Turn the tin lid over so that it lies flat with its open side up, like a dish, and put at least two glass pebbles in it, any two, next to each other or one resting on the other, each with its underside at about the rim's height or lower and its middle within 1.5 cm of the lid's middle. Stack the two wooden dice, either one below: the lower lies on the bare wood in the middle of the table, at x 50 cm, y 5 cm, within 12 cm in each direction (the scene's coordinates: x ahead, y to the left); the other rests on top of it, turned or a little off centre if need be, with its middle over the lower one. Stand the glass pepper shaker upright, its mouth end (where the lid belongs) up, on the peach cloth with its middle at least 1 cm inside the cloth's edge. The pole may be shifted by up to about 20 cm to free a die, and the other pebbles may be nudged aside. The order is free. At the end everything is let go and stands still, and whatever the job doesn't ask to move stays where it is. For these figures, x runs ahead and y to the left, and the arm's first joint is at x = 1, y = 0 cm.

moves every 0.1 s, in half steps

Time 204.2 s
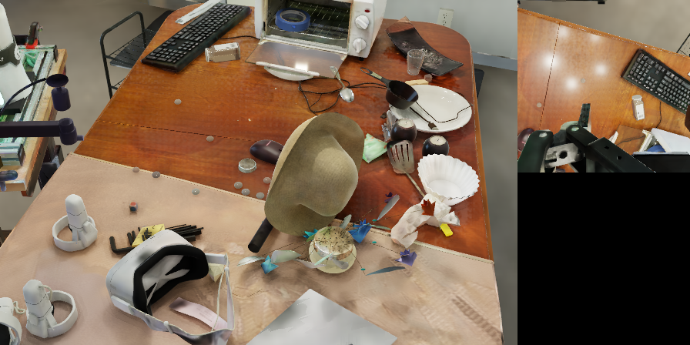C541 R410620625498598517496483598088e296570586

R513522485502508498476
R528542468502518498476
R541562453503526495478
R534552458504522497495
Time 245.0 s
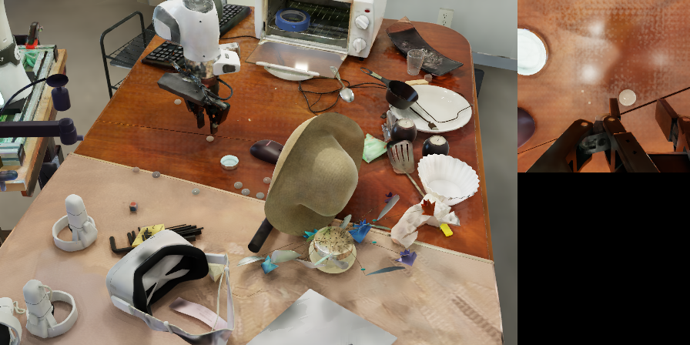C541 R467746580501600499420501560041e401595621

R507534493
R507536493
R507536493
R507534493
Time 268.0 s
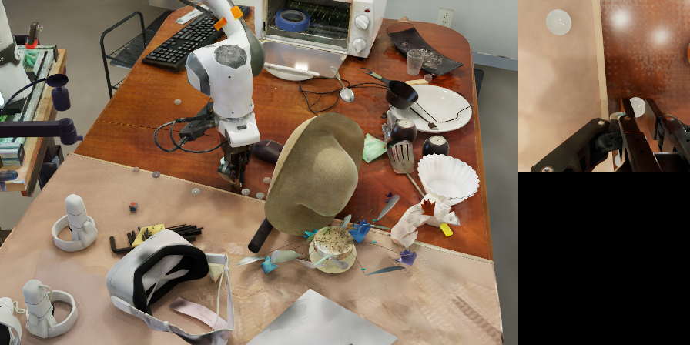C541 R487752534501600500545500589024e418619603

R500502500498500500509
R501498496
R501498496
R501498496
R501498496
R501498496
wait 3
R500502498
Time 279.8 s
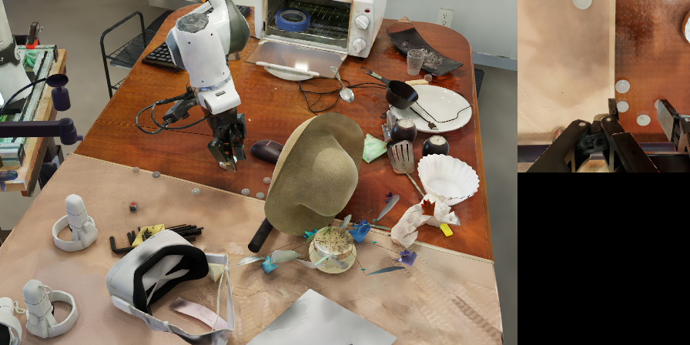C541 R488735530524596486540503591044e411602606

R521464453497498476500
R526462448497498476500
R535458444497496474500
R543456432494496471500
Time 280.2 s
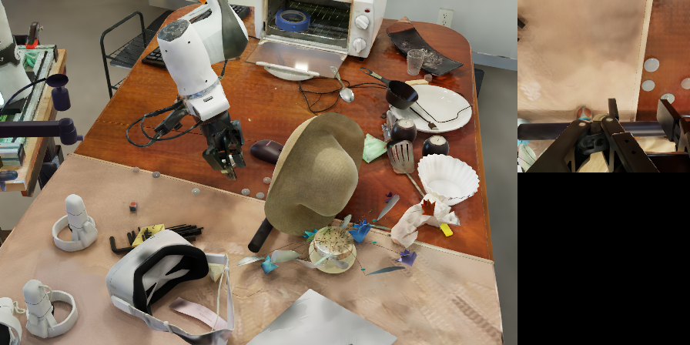C541 R488732520535592482540503592044e411601598

R540462447495496476500
R541464441496496478500
R543464442496496478500
R544466444496496478500
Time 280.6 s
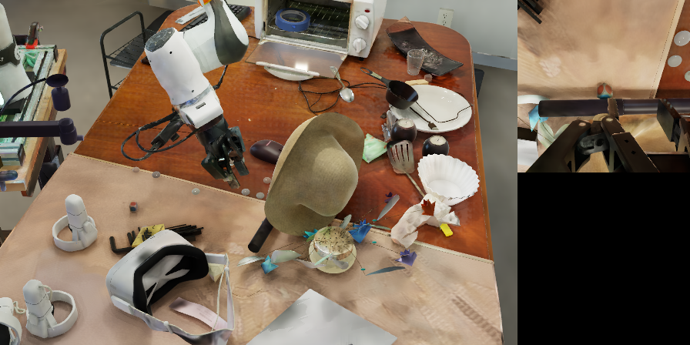C541 R490728510544588479540502592044e411601592

R541470451496496482500
R539486459499496486500
R539498470500496490500
R538508476502496491500
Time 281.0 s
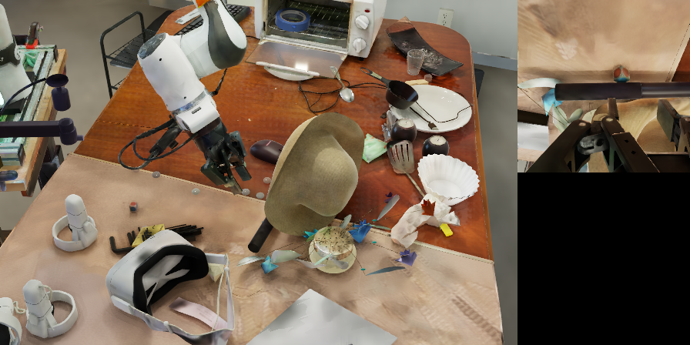C541 R492726503548585477540502592044e412601588

R537514480500496492500
R536514485501496494500
R534514489501496494500
R533514493503496495500
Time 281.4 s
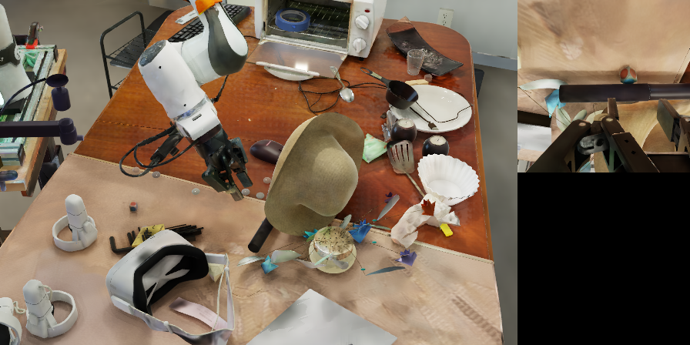C541 R492729501549584477540502592044e413604586

R534516495503496495500
R532514496503496495500
R530508496503496493500
R530504498503496493500
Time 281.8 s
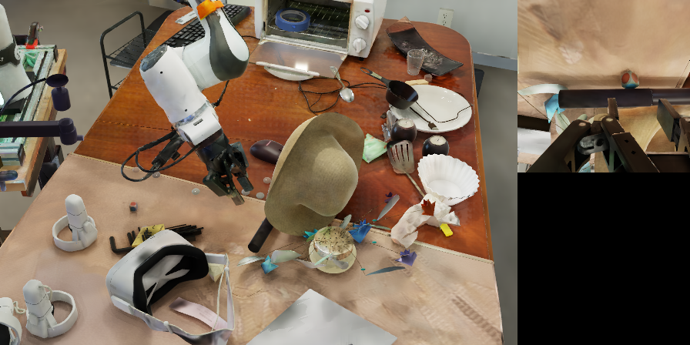C541 R493731500549584477540502592044e414606586

R531498500503496493500
R531496500503496495500
R531494500503496495500
R529496500503496495500
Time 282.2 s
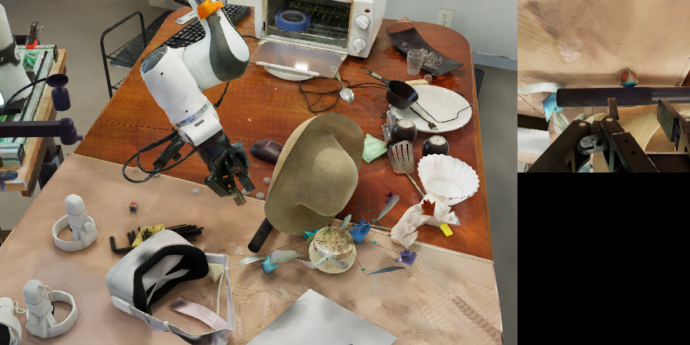C541 R494731500550584477539502592044e414606586

R522498499
R514500497
R506502499
hold
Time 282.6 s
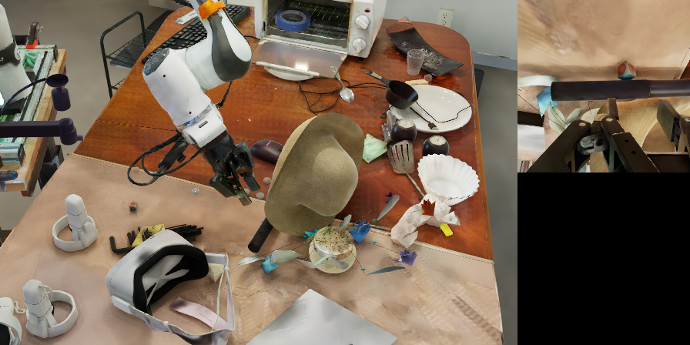C541 R497731500551583479538500592044e414607585

hold
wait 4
R500528500
R502556500
R505576497
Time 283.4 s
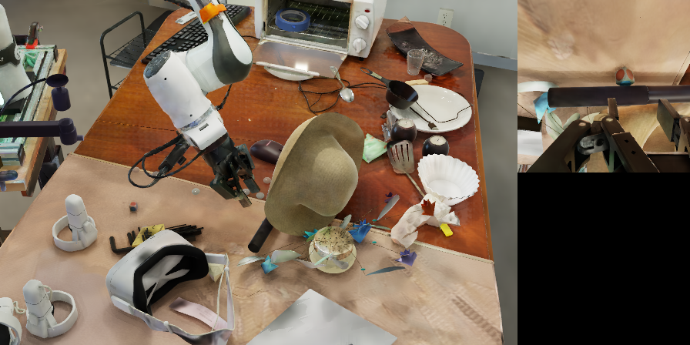C541 R496734501551584479538500593044e415609585

R509582492
R512574487
R516560487
R516538489
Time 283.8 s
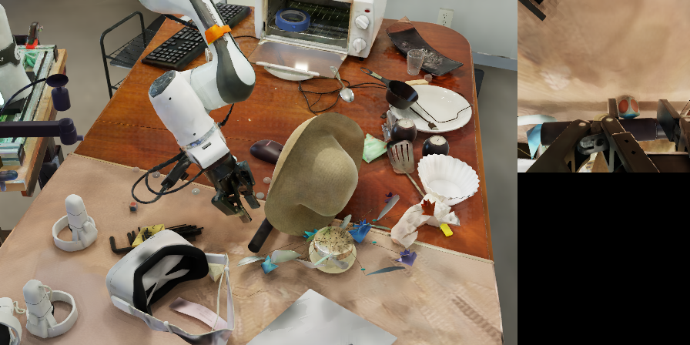C541 R497745500549585479539500592044e418618583

R520522488
R522514487497500495500
R522510489
R518508490
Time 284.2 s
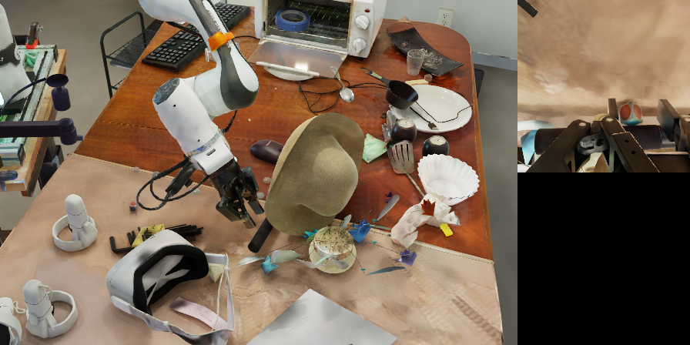C541 R499748499550584479538500593044e419621583

R518508490
R518508488
R516506489
R514506489
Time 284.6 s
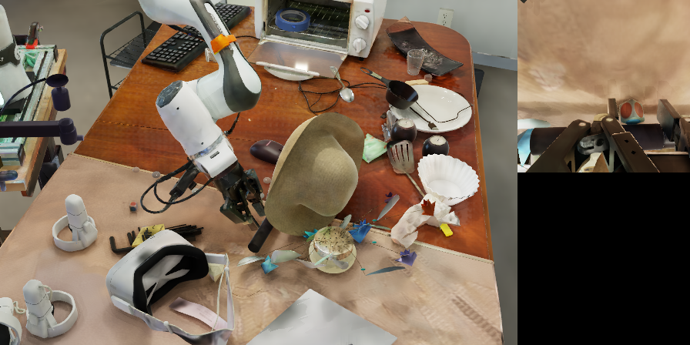C541 R501748499551584479538500593044e419623582

R513508491
R509506492
R505504493
R503504493
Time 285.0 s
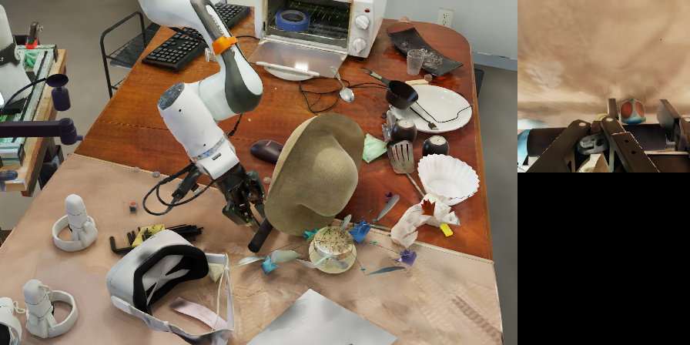C541 R502749498551583479538500593044e419625581

R501502494
R501502496
hold
hold
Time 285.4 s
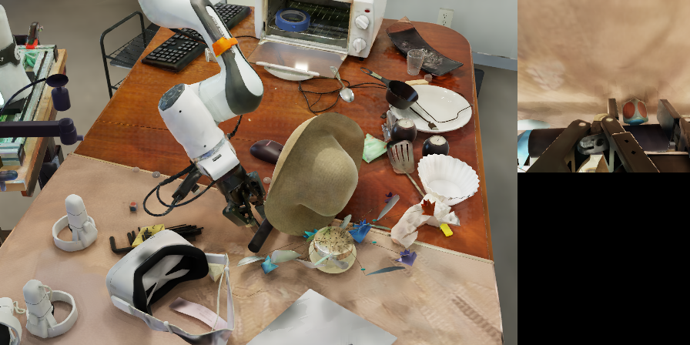C541 R502749498551583479538500592044e419625581

hold
hold
hold
hold
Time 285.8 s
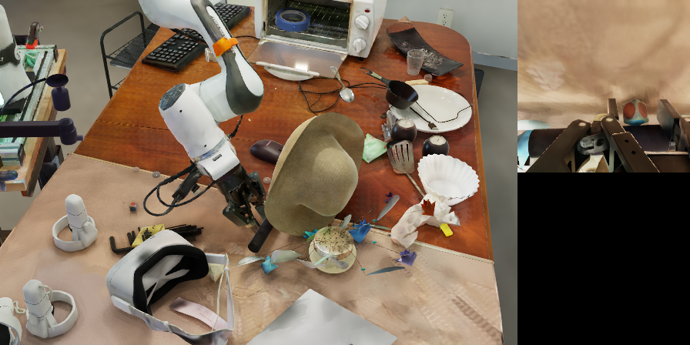C541 R502749498551583478539500592044e419626581

hold
R500500500
R500502500
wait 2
R500502500500500500468
R500502500500500500468
R502502500500500500471
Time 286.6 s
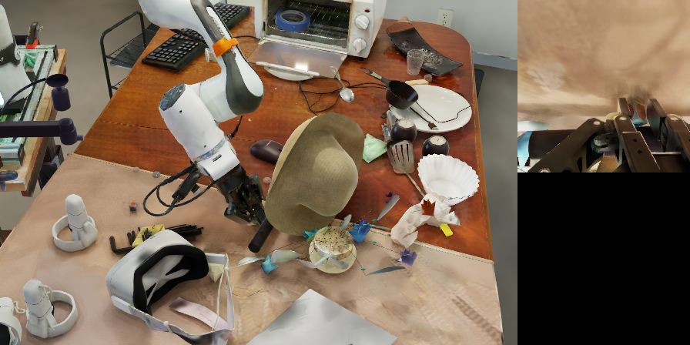C541 R502750498551583478539501592018e419626581

R502500500500500500487
hold
hold
hold
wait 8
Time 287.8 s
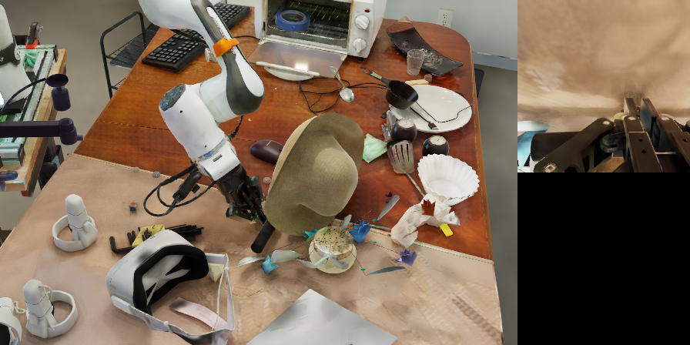C541 R503750498551583478539500592012e419626581

R498500500500500500532
R498500500500500500532
R498500500500500500530
R498500500500500500516
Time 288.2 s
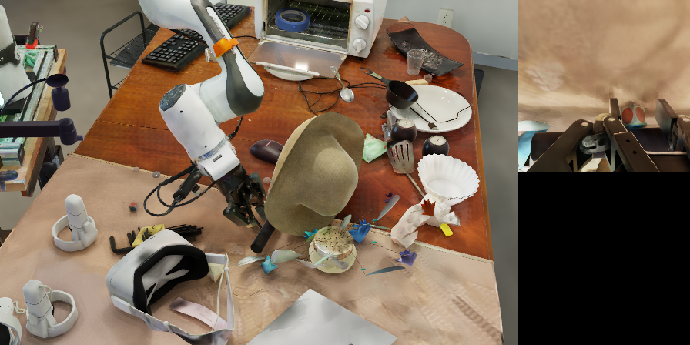C541 R503750498551583478539500592042e419626581

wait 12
R502500498
R505500497
R507500496
R511502496
R513502493
R515502493
R515502493
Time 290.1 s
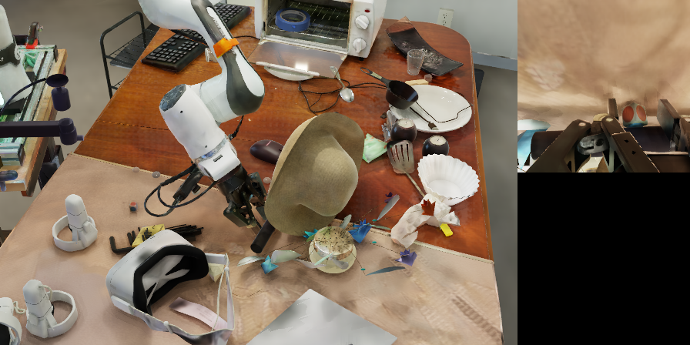C541 R503750497551583478539500592044e419626581

R515502493
R513504493
R511504494
R509504494
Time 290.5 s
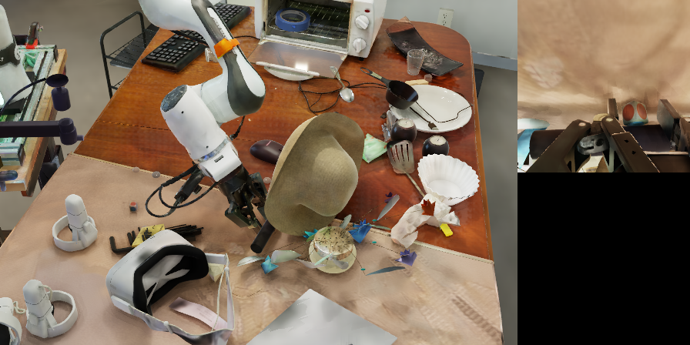C541 R504750497552583478539500592044e419627581

R509502494
R509502494
R507502496
R505502497
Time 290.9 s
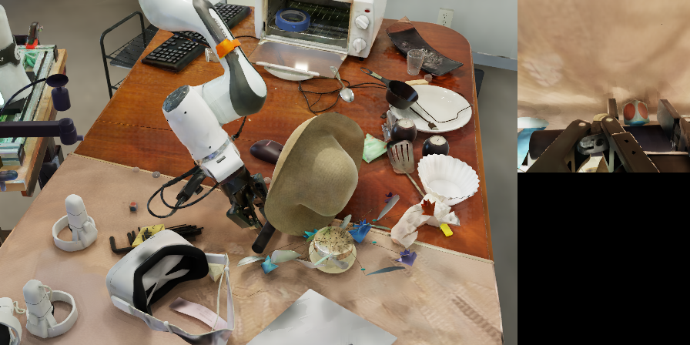C541 R505750497551583478539500592044e419628580

hold
hold
hold
hold
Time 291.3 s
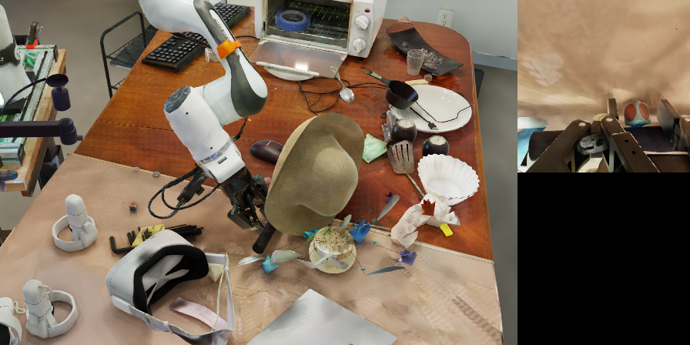C541 R505750496551583478539501592044e419628580

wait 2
R502498500
R504498499
R506498499
R508500498
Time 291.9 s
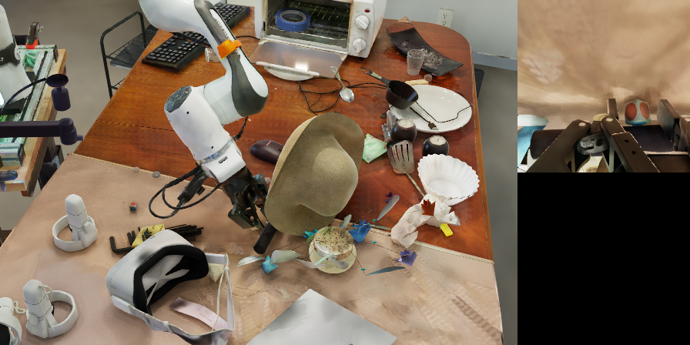C541 R505750496551583478539501592044e419628580

R508500498
R508502498
R504504499
R502504500
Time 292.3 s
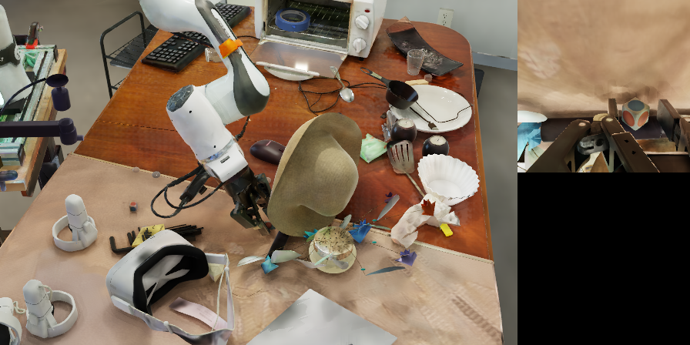C541 R507749496551583478539500592044e419629580

R500504498
hold
hold
hold
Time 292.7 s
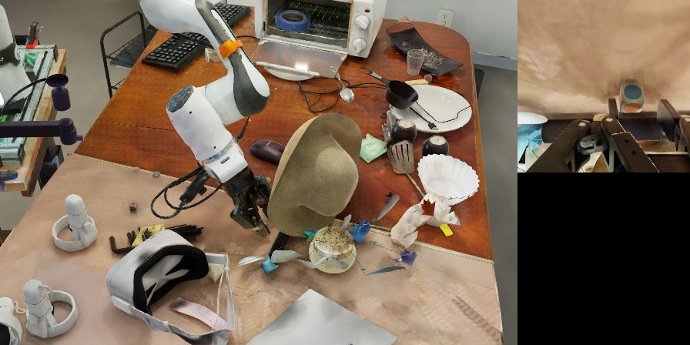C541 R506750495551583478539501592044e419629580

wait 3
R494500499
R487498497
R485498497
R482498500
R476498503
R473498508
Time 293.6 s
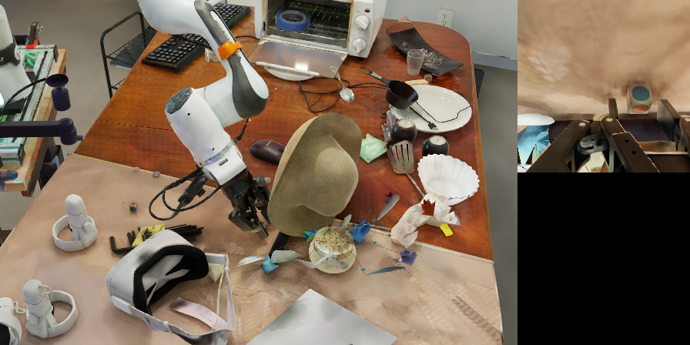C541 R505750494551583478539501592044e419629579

R473498510
R474498512
R475496515
R479494515
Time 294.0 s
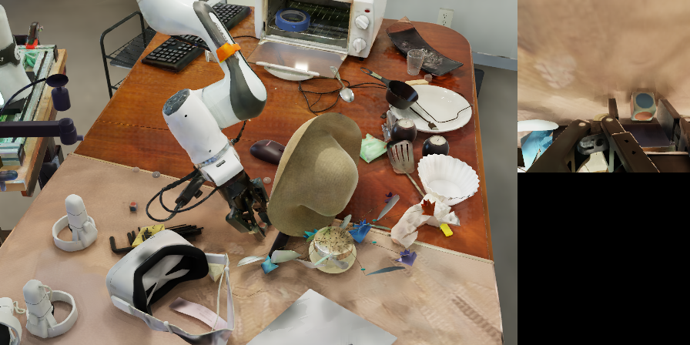C541 R504751494550583477539501592044e419629579

R479494517
R479494517
R479494517
R479494515
R479494515
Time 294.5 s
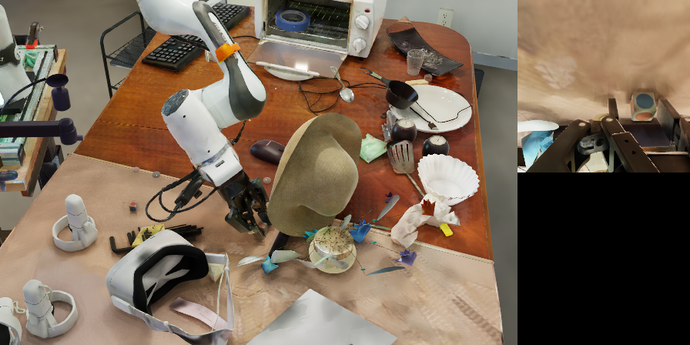C541 R503751494551583477539501592044e419629580

R479494517
R485494515
R491494514
R498494509
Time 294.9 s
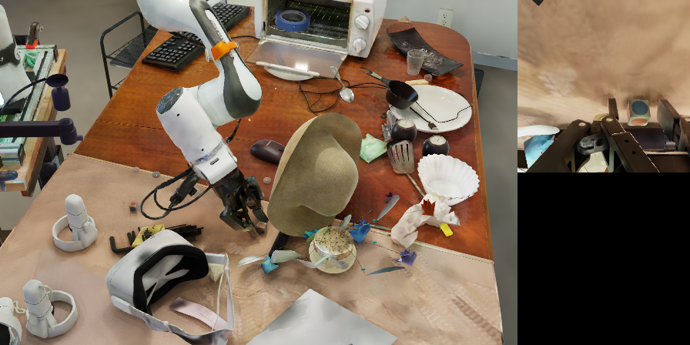C541 R501750496551583478539501592044e419626580

R502496502
R504498497
R503500495
R503502495
R503502495
R503502495
R503502495
R503502495
R503502495
R504502497
R504502497
R504502499
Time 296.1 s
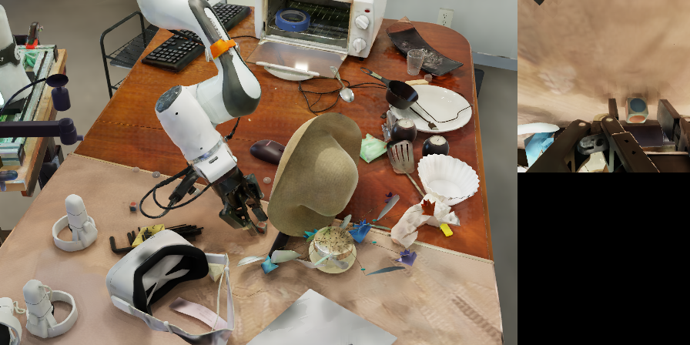C541 R501750496551583478539500592044e419625581

R506502499
R508504498
R509504496
R507506496
R505506495
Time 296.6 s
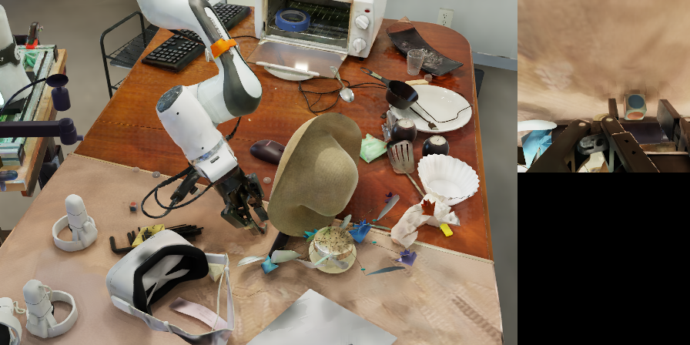C541 R502749496552583479539500592044e419625580

R503508495498500502467
R501508496498500502467
R501510496498500502470
R499510496498500502487
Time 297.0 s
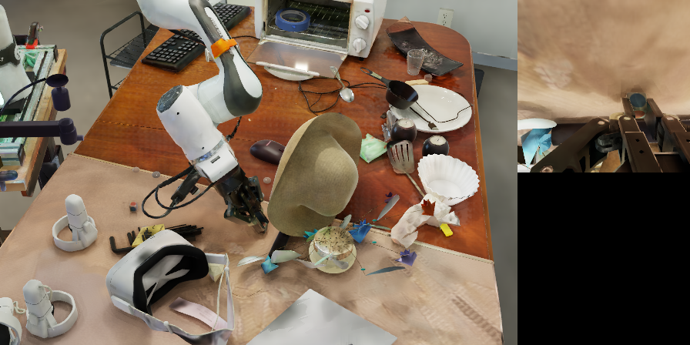C541 R502749496552583479539500592019e419625580

R499510496498500502492
R497510496498500502492
R497510496498500502492
R498510498
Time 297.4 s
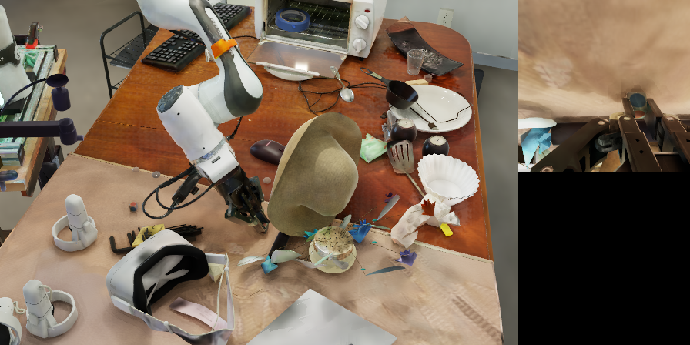C541 R503749496552583479538500592019e419626580

R496510499
R496510499
R496510499
R494510499
R494510499
R494510499
R494510499
R494510499
R494510499
R494510499
R494510499
R494510499
R494510499
R494510499
R494510499
R494508499
R488498502
R484488503
R473470508
R462450512500498502490
R443420532501492504490
R430390555501488504490
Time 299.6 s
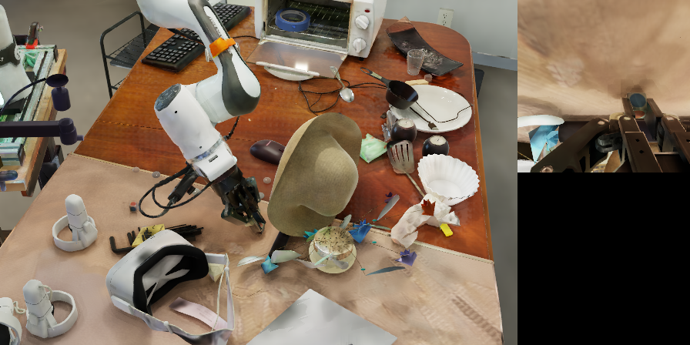C541 R500748495551583478538502593018e419625580

R434392587505484503490
R440404614507480503490
R443426630509478502490
R448450633509478502490
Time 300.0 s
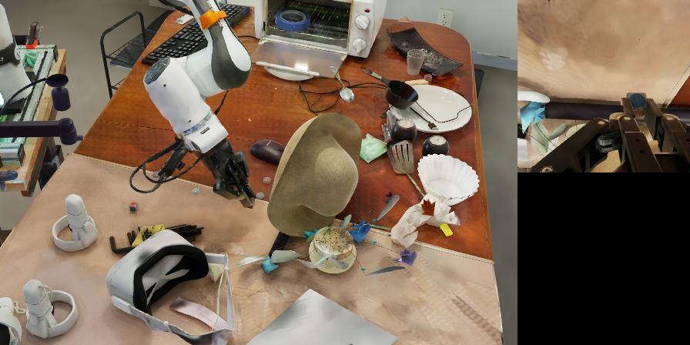C541 R495737506550584481529504596018e415610587

R451464630509478502490
R457472627506478501490
R464474595506484499490
R468472594507484496490
